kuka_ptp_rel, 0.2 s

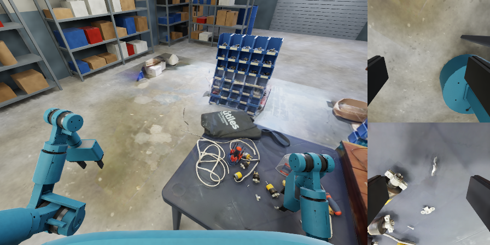R joints 119 -100 90 101 -12 -127 -64, 361 -437 80, 4 0 -100, -88 48 -4, 72. L joints -118 -88 105 -109 -13 132 -22, 476 416 179, 5 -2 -100, 0 -100 2, 72. Torso joints 173. Base. Camera 59 2 800, 75 0 -66, 0 -100 0

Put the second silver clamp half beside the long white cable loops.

R: PTP_REL {A1 -0.83, A2 0.48, A3 -0.01, A4 -1.25, A5 1.19, A6 0.72, A7 5.80}
